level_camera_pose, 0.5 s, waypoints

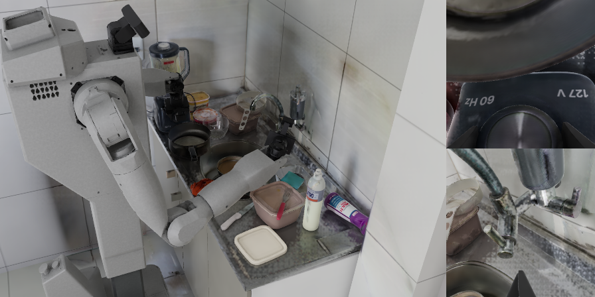R 232 1050 1630, 22 20 95, 93 24 -27, 0. L -211 1164 1960, -5 96 27, -97 2 -25, 57. Camera 1385, 0 56 83, 100 0 0
R558762657522520595593524473000 L447791740495596527403502475057

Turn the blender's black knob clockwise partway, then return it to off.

L446791740526590535410536475047
